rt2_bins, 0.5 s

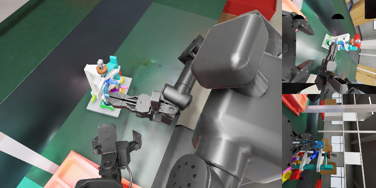R 407 26 195, 97 23 0, 23 -97 2, 6. L 297 137 191, 40 -58 -71, -82 -57 0, 108. Camera 101 321 886, 25 -46 -85, -88 -47 0

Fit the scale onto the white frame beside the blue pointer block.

0 131 130 127 128 128 128 255 128 128 128 128 128 128 0
